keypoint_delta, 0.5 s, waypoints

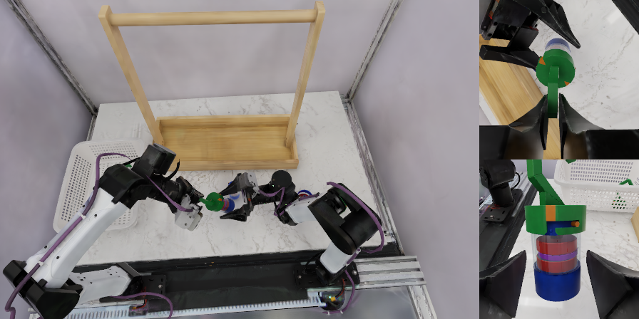R -64 815 308, -98 -3 -17, -17 -3 98, 69. L -121 718 292, 70 71 -3, -52 48 -71, 10. Camera 965, -1 87 50, 100 1 0

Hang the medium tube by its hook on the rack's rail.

R499496499498501508502498499 L501499500504496508494506494
